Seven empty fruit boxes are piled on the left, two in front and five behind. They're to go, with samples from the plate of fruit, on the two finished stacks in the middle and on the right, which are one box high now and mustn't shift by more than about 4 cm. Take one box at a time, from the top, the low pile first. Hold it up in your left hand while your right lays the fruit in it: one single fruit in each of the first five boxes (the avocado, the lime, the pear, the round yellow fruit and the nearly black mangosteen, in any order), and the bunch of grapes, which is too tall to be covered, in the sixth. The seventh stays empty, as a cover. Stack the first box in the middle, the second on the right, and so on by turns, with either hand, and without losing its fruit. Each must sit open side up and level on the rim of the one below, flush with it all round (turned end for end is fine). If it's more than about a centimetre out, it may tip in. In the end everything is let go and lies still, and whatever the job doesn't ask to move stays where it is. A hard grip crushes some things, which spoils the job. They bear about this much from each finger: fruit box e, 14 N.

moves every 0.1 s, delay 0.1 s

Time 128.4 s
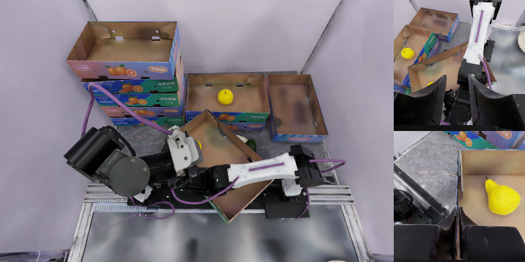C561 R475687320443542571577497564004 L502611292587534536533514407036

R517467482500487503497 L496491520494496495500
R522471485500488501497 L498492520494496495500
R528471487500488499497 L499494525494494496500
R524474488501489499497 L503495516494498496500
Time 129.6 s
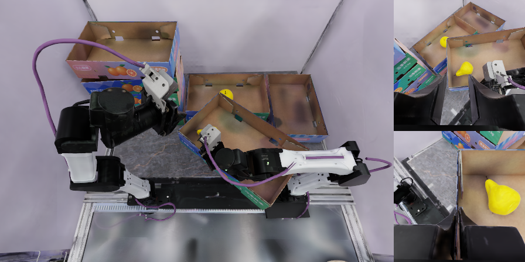C561 R498664324432540562568501574004 L486606329565532569570510429036

R521492516501498500497 L518501522496500496500
R522494518501499500497 L519502526496499495500
R525496524501501500497 L515502536496496495500
R520495519 L518502530496498495500
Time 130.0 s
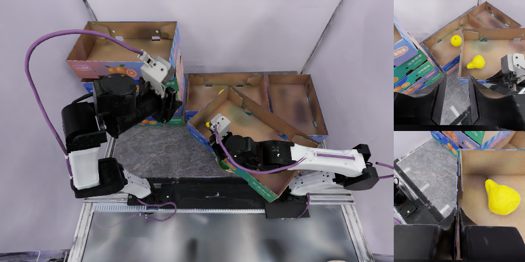C561 R507662332436541565571500570004 L482607339556533576578510439036

R519495518501501501497 L520502531497499495500
R518497518501501501497 L520502534498498494500
R522498524500503501497 L515502542499494494500
R517498519 L516501536499496494500
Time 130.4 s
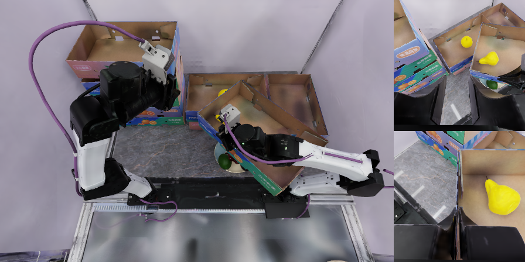C561 R515662340441541569576500565004 L480608349546534582585510448036

R517496519501501502497 L517500538500496493500
R517496519501501502497 L515501541500495493500
R521497524501504501497 L511501548501493493500
R515495519502502502497 L514500541501496493500
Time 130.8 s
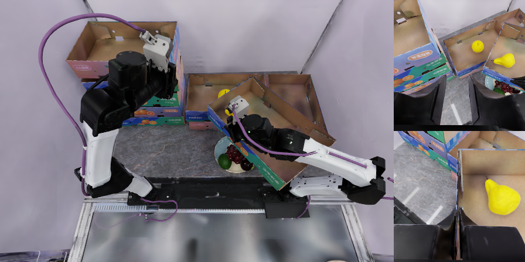C561 R523663349448542574582500558004 L477609360536533588591510459036

R514496519502502502497 L514501542501495493500
R516496521502502502497 L512501544502494492500
R520495527502504502497 L508501551502492492500
R514493521503502503497 L509501544502493492500
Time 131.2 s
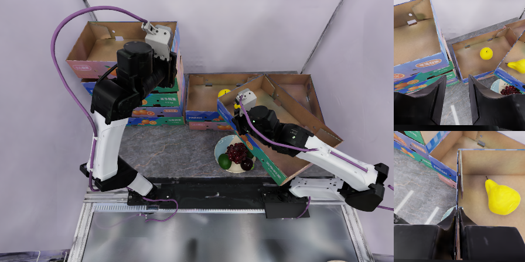C561 R532664357456544578587499549004 L475610371526531591595509469036

R513492520503501503497 L509503546502494492500
R513492522504501504497 L507501546504494491500
R518490529504503504497 L502500551505492490500
R512490524505501504497 L505501544504494491500
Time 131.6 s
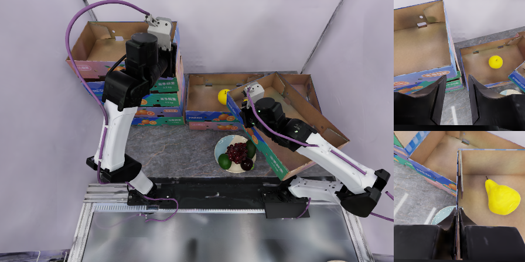C561 R541665365464545581591499541004 L473611383516530594597510480036

R510489525505501504497 L508504545503495491500
R510489528505501503497 L508505545503495490500
R514489533505503503497 L505501546505494490500
R509488527506501503497 L506497538505496489500
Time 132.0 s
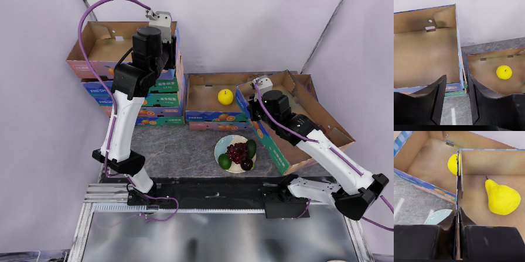C561 R549666372472546584595499532004 L470614394508529595599510489036

R504483524507499504497 L509493526505499489500
R501479521509498505497 L510489516505501489500
R503479522509499504497 L510489511505502490500
R501478521509498504497 L510490511505502491500
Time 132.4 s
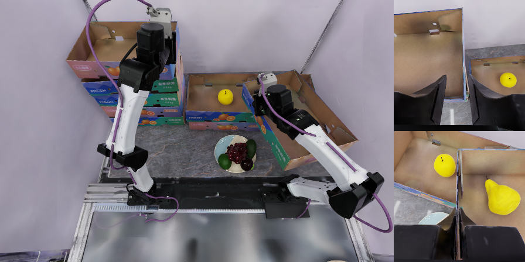C561 R555668378477548585596499526004 L469615400504528596599509494036

R499478519508497504497 L511494512504502491500
R497476517509497504497 L511496512503502491500
R496475515509497504497 L511497512503502492500
R494472515510497504497 L511497512502502492500
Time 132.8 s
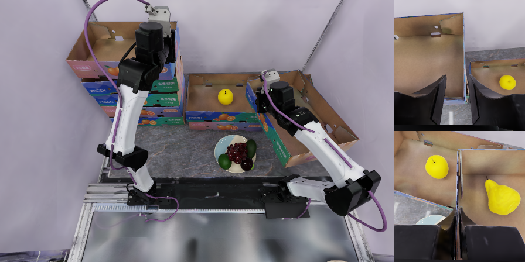C561 R559670382480549585597499523004 L469613400503526597600508495036

R495471515510497504497 L512497512502503492500
R496472516510497504497 L511498511502503493500
R495472514510496504497 L509499507501503494500
R492473512510496504497 L507498502501503496500
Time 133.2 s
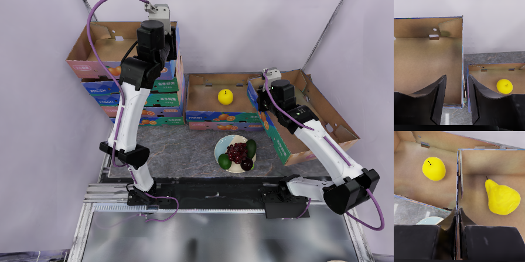C561 R560670383481549585598499522004 L470613403503524597600504496036

R490472510510495504497 L504500500
R489472509510495504497 L502501500
R489472509510495504497 L500502499
R490472509510496504497 L499503499
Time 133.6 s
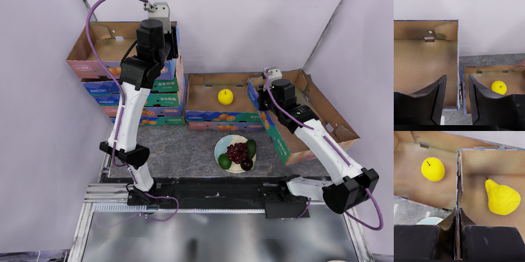C561 R561670384482549585598499521004 L472612403507523597600500493036

R491474508510496503497 L499503499
R493482506507497502497 L499503499
R496491503504498501497 L499502499
R498496501 L498500499
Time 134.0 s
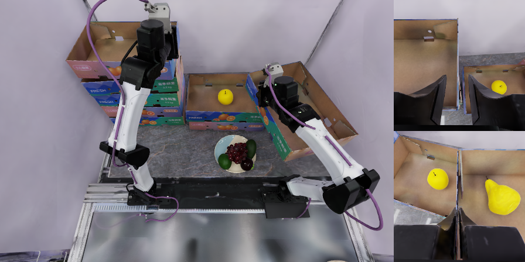C561 R559664386478542588597500524004 L472613403507523597600500493036

L498500499
L499499498
L499499498
L499499499
R505499513501501501497
R510499526501502502497
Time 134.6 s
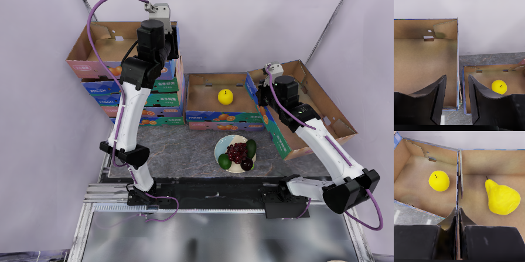C561 R558663387476540588597500526004 L472613403507523597600500493036

R520500536501505502497
R527501539501506501497
R525501531501505500497
R525499530502505500497
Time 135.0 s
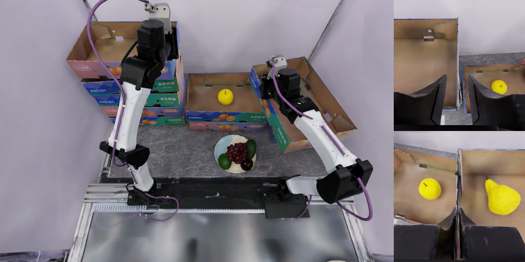C561 R565664397482541589598502520004 L472613403507523597600500493036

R526498531502504500497
R529499535502505501497
R522500527501503501497
R521502526501503500497 L499498499
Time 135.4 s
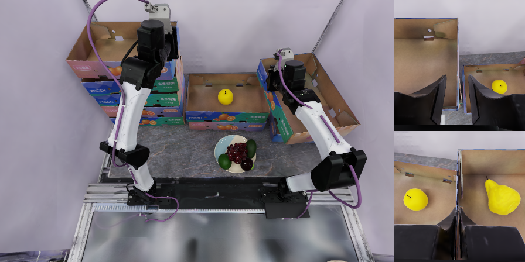C561 R574664407487540591599501513004 L472613403507524597600500493036

R522503526501504500497
R528503532501505500497
R523504525501505500497
R522508525501505500497
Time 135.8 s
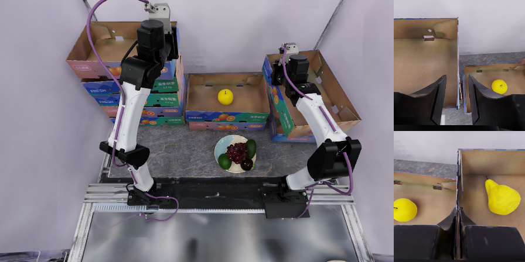C561 R581665415492540591600502508004 L472613403507524597600500493036

R520511526501504500497
R524512533502506500497
R525519536502506500497
R522524535501506500497
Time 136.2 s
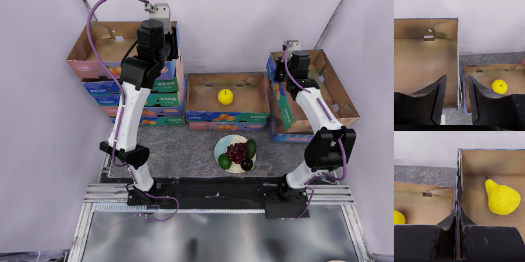C561 R587669424496540591600502504004 L472613403507524597600501493036

R516520528501505500497
R512518525502505500497
R511515521503505500497
R511514519504505500497
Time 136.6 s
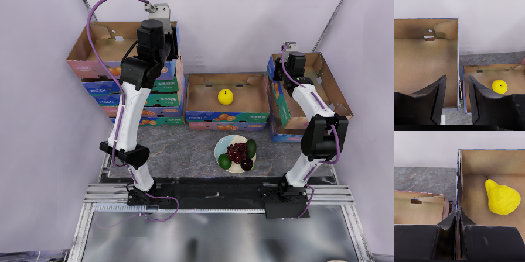C561 R591679432498542591600502501004 L472613403507524597600501493036

R510509514503505500497
R510510509503504500497
R509510505502504500497
R509512504502504500497
